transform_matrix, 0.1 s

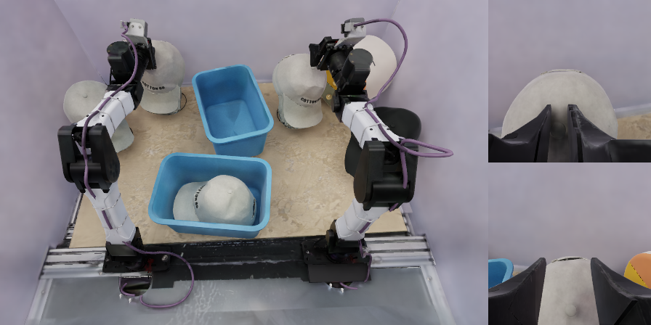R 537 -275 357, 97 21 15, 22 -97 -13, 46. L 619 264 304, 99 -13 -1, -13 -99 -11, 16. Camera -171 -28 893, 50 -1 -87, -4 -100 -1
right matrix: -0.114 0.225 0.968 0.537 -0.158 -0.966 0.206 -0.275 0.981 -0.130 0.145 0.357; gripper: 0.046
left matrix: -0.003 -0.132 0.991 0.619 -0.106 -0.986 -0.132 0.264 0.994 -0.106 -0.011 0.304; gripper: 0.016

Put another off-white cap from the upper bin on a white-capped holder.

right matrix: -0.114 0.224 0.968 0.537 -0.158 -0.966 0.205 -0.276 0.981 -0.129 0.145 0.357
left matrix: 0.001 -0.108 0.994 0.622 -0.098 -0.989 -0.108 0.267 0.995 -0.097 -0.012 0.295; gripper: 0.000
